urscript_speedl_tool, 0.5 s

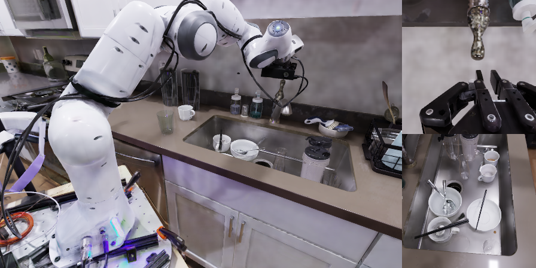R 407 196 1008, 41 58 71, -87 -1 50, 19. Camera 486, 0 47 88, 100 1 0

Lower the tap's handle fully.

speedl(in_tool([-0.014, 0.000, 0.029, 0.00, 0.00, 0.00]), a=5)
rq_move(200)
